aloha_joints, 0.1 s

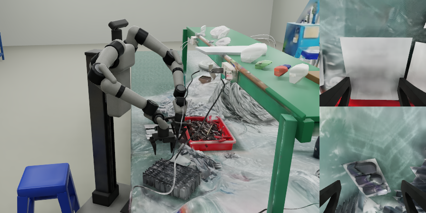R joints -38 72 -58 -103 -30 -9 -58, 386 -309 59, 1 -1 -100, 82 57 0, 80. L joints -60 6 -88 -75 -15 4 -56, 391 -103 52, -6 -16 -98, -55 83 -10, 58. Camera 900 -1702 840, -34 88 -34, 93 36 0
[-1.050, 0.110, -1.528, -1.301, -0.257, 0.078, -0.973, 0.64, -0.661, 1.252, -1.011, -1.789, -0.519, -0.162, -1.015, 0.89]

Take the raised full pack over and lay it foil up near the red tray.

[-1.041, 0.044, -1.561, -1.249, -0.299, 0.108, -1.004, 0.59, -0.627, 1.216, -0.986, -1.695, -0.644, -0.368, -0.957, 0.90]
